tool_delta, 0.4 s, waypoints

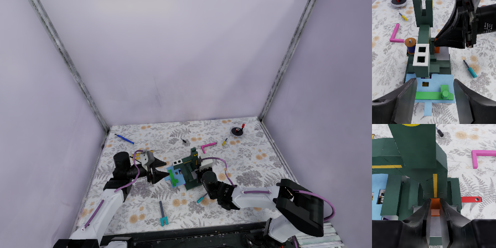R 47 755 420, -34 24 91, 94 1 34, 12. L -107 671 371, 92 14 35, 36 0 -93, 50. Camera 879, -1 72 70, 100 2 0

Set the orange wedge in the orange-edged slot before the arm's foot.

R467507500498491492488 L500500500500500500501
